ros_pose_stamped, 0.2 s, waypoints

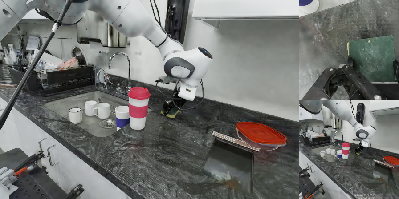R 673 -203 189, 17 38 -91, 94 -33 4, 59. Camera 11 -474 520, 80 48 -36, 54 -84 8
pose: {position: {x: 0.6732, y: -0.2035, z: 0.1888}, orientation: {x: -0.795, y: -0.568, z: -0.184, w: 0.105}}
gripper: {position: 0.0585}

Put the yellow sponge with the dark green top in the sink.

pose: {position: {x: 0.6520, y: -0.1338, z: 0.2288}, orientation: {x: -0.705, y: -0.678, z: -0.172, w: 0.122}}
gripper: {position: 0.0181}
